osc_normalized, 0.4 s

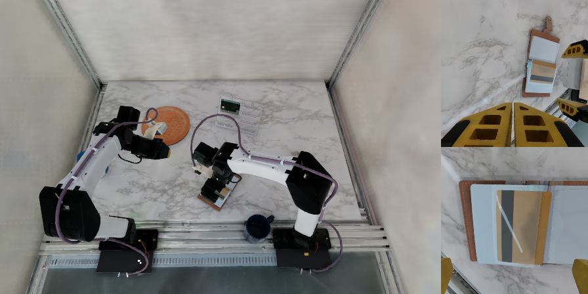R 175 -9 69, 1 10 -99, 84 -53 -5, 92. L 258 168 166, 13 -62 -77, -34 -76 56, 0. Camera -173 -10 954, 51 -1 -86, -1 -100 1

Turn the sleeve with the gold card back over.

[0.043, 0.020, -0.141, -0.161, -0.005, -0.017, -0.54, 0.000, 0.000, 0.000, 0.000, 0.000, 0.000, 1.00]
